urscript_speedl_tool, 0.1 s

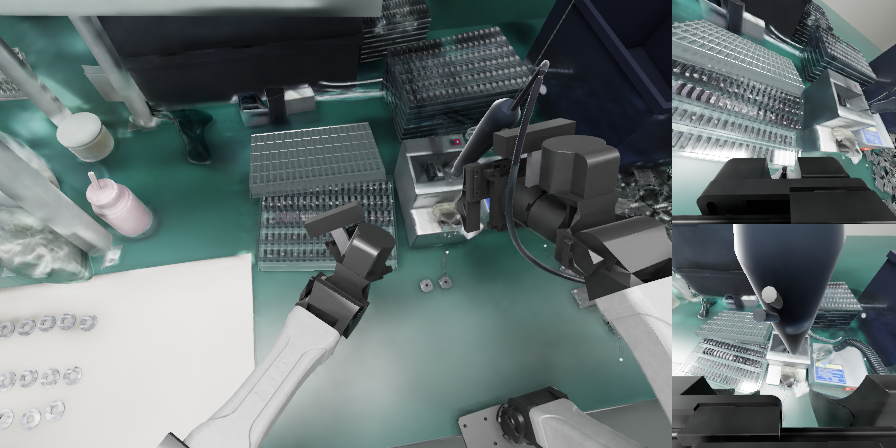R 233 542 284, -22 64 74, 96 2 27, 74. L 72 686 245, 19 66 73, 89 -43 16, 5. Camera 788, 0 91 41, 100 0 0

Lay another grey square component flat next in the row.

speedl(in_tool([0.000, 0.000, 0.000, 0.00, 0.00, 0.00]), a=5) # right
rq_move(0) # right
speedl(in_tool([-0.114, 0.045, -0.032, -0.09, -0.07, -0.25]), a=5) # left
rq_move(255) # left
